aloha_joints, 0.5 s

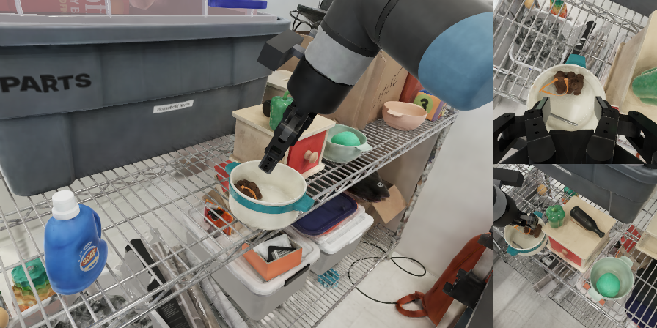R joints -192 -60 113 -162 -80 -37, 645 36 111, 35 9 -93, 43 -90 7, 54. Camera 360 371 346, 62 -60 -51, -65 -75 9
[-3.360, -1.047, 1.969, -2.824, -1.404, -0.649, 0.63]

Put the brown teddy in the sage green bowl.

[-3.364, -1.029, 1.986, -2.870, -1.387, -0.656, 0.64]
